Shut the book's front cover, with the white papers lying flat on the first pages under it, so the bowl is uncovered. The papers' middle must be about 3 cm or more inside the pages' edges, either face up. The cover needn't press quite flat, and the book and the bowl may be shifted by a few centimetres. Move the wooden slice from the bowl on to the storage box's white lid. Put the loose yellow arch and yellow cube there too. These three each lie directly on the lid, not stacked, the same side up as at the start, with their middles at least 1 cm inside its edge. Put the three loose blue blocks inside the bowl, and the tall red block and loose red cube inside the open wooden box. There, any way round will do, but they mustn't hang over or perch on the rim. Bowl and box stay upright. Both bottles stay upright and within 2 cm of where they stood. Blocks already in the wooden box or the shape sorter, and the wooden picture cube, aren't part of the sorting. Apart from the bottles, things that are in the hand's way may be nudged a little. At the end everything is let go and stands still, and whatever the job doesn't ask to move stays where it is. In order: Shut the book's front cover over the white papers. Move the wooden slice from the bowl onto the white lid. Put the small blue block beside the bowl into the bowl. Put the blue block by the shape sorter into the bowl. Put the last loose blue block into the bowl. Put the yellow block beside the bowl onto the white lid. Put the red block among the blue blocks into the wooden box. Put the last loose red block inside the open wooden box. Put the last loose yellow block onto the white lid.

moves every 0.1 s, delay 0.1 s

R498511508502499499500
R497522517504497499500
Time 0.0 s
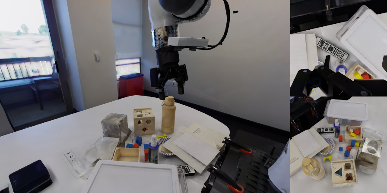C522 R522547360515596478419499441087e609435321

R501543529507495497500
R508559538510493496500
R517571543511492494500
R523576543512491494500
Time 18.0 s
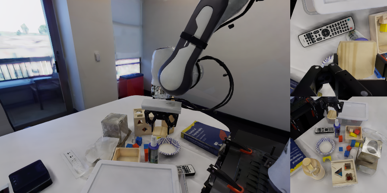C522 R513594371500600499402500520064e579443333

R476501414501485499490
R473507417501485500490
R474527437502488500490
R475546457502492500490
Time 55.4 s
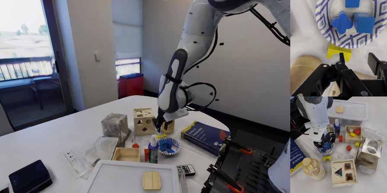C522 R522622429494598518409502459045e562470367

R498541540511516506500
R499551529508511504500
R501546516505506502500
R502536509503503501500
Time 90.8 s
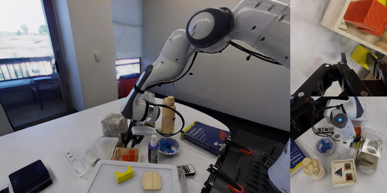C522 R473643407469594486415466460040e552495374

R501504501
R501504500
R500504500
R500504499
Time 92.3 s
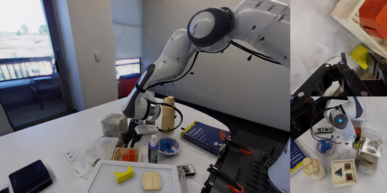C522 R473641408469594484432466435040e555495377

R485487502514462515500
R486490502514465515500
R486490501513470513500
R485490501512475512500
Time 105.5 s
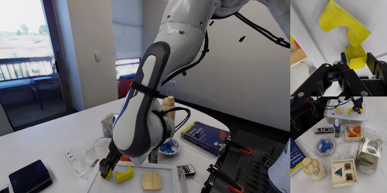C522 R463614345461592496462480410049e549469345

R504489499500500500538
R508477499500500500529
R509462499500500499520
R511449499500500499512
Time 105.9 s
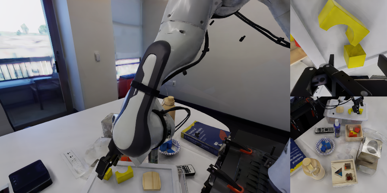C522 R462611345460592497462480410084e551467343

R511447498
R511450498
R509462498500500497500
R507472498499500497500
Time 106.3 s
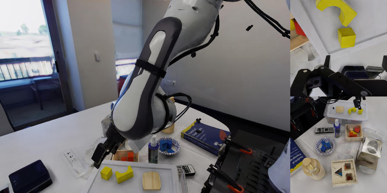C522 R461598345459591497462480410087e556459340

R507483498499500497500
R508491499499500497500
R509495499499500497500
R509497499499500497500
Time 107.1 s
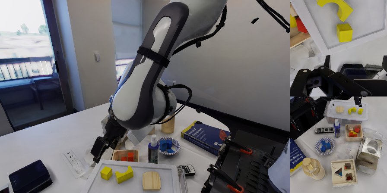C522 R462595345461592496462480410087e560455337

R503496499
R502499500
hold
R500502501
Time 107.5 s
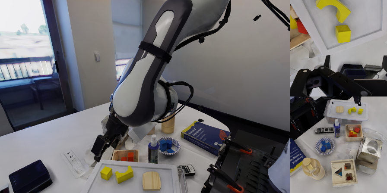C522 R463594345461592496461480410087e561454336

R499502501
R498501501
R498501501
R498501500
R498501500
R498501500
R498501500
R498501500
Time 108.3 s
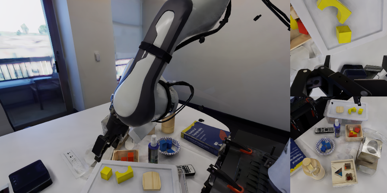C522 R463594345461592496462480410087e561454336

R498501500
R498501500
R498501500
R498501500
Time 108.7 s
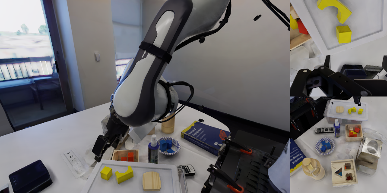C522 R463594345461592496462480410087e561454336

R498501500
R498501500
R498501500
R499502500
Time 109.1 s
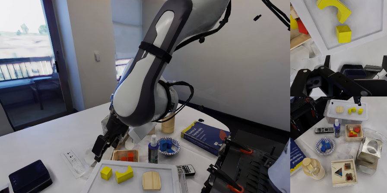C522 R463594345461592496462480410087e561454336

hold
hold
hold
hold
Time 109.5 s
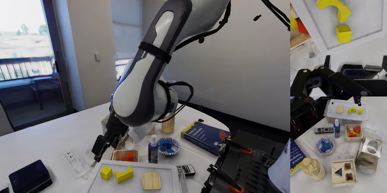C522 R463594345461592496462480410087e561454336

done
